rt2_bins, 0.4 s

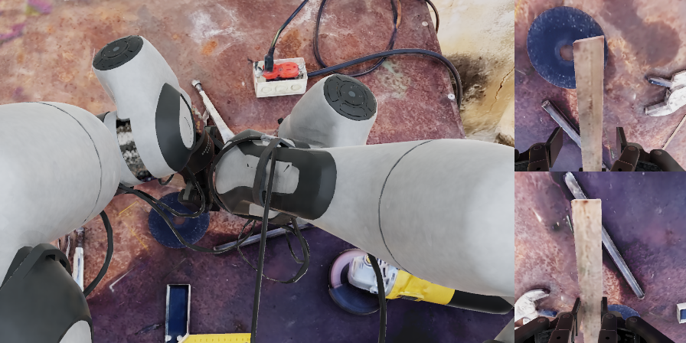R 480 2 91, 10 30 -95, -95 31 0, 23. L 498 68 87, -10 -29 -95, 95 -30 -1, 62. Camera 72 33 968, 46 -3 -89, -8 -100 0

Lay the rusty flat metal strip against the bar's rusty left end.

0 128 128 128 128 128 128 255 128 128 128 128 128 128 77
